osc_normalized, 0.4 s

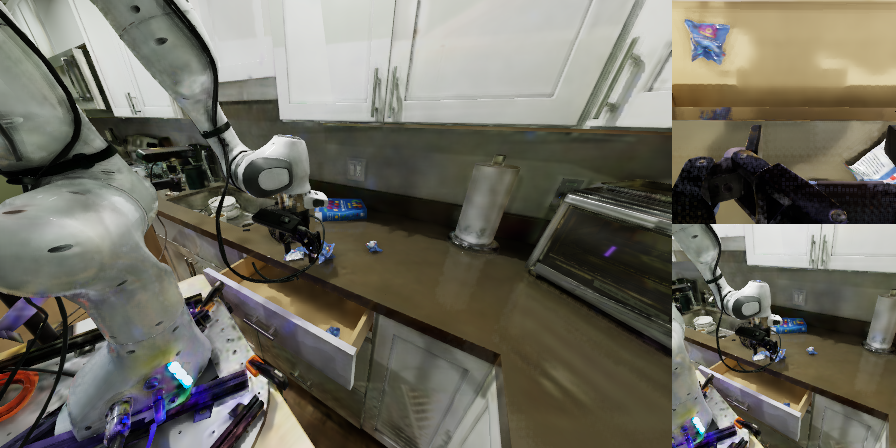R 350 36 64, 0 0 -100, -26 96 0, 88. Camera 50 -421 448, 63 63 -45, 71 -70 1

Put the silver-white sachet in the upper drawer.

[0.124, 0.265, -0.005, -0.011, 0.003, -0.015, -1.00]
